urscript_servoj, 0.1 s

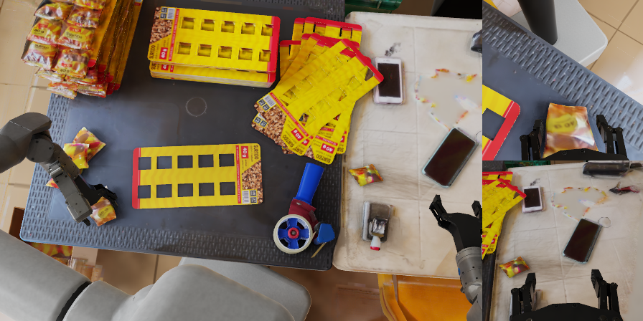R joints -6 17 22 -116 -10 54 48, 466 -327 218, 79 21 -58, 27 -96 2, 72. L joints -25 89 79 -87 -1 -46 -47, 131 397 26, -29 -49 -82, -86 51 0, 71. Camera 127 7 1142, 24 11 -96, 43 -90 0
servoj([-0.1060, 0.2914, 0.3863, -2.0253, -0.1777, 0.9385, 0.8454]) # right
rq_move(0) # right
servoj([-0.4379, 1.5546, 1.3774, -1.5216, -0.0218, -0.8013, -0.8192]) # left
rq_move(4) # left

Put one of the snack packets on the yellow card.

servoj([-0.4340, 1.5308, 1.3810, -1.4962, -0.0108, -0.8003, -0.8087]) # left
rq_move(0) # left
